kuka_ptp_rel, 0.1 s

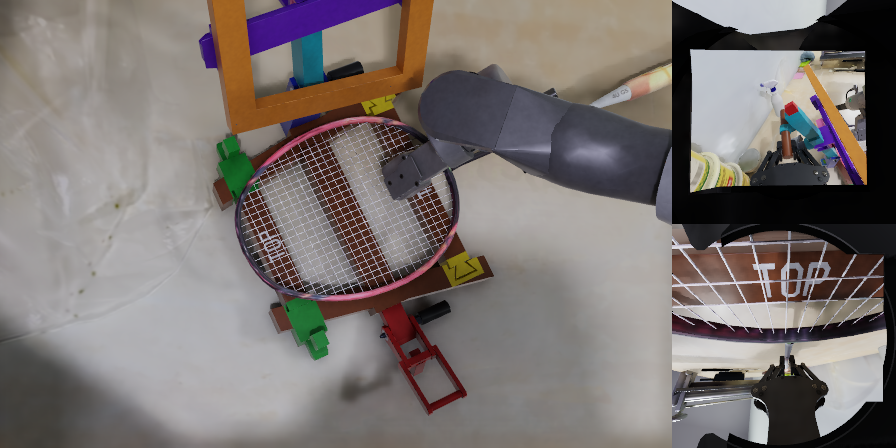R joints 94 6 -130 -74 -2 46 73, 496 -172 45, 27 -54 -79, 89 45 0, 9. L joints -85 56 88 -72 -66 7 -46, 602 176 278, 46 -80 -38, -88 -44 -15, 17. Camera 178 198 848, 24 -18 -96, 1 -98 18

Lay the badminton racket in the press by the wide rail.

R: PTP_REL {A1 -0.26, A2 -0.09, A3 -0.01, A4 0.12, A5 -0.05, A6 0.04, A7 -0.08}
R: GRIP(0.0)
L: GRIP(2.0)
